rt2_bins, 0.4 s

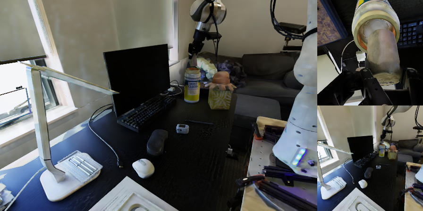R 564 -406 310, 30 -5 -95, 21 98 2, 42. Camera 165 633 482, 50 -76 -43, -85 -53 -4

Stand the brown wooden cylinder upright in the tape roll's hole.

0 128 128 128 128 128 128 250
